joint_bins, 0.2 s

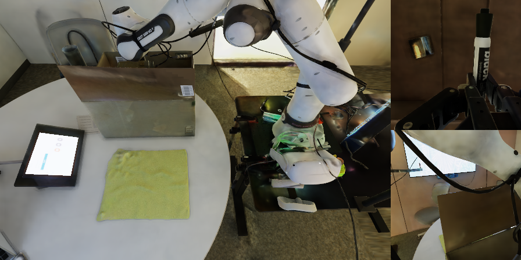R joints -3 45 -20 -82 15 122 62, 681 -225 172, -4 -2 -100, 100 2 -4, 17. Camera 411 536 812, 1 -60 -80, -100 -2 0

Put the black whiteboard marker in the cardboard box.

125 145 132 132 132 142 125 1
